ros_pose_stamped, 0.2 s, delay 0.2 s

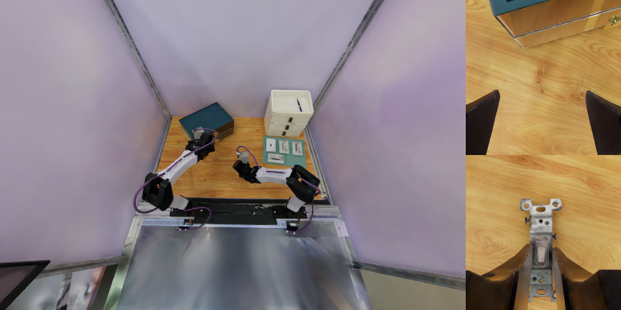R 256 -30 41, 68 16 -71, 26 -97 4, 21. L 351 230 155, 71 28 -65, 35 -94 -1, 85. Camera -158 25 954, 50 1 -86, 2 -100 0
right_pose: {position: {x: 0.2562, y: -0.0298, z: 0.0413}, orientation: {x: -0.917, y: -0.127, z: -0.377, w: 0.033}}
right_gripper: {position: 0.0214}
left_pose: {position: {x: 0.3510, y: 0.2295, z: 0.1551}, orientation: {x: -0.894, y: -0.160, z: -0.411, w: 0.081}}
left_gripper: {position: 0.0850}

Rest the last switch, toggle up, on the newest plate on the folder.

right_pose: {position: {x: 0.2613, y: -0.0244, z: 0.0642}, orientation: {x: -0.911, y: -0.117, z: -0.394, w: 0.044}}
right_gripper: {position: 0.0074}
left_pose: {position: {x: 0.3510, y: 0.2295, z: 0.1552}, orientation: {x: -0.894, y: -0.160, z: -0.411, w: 0.080}}
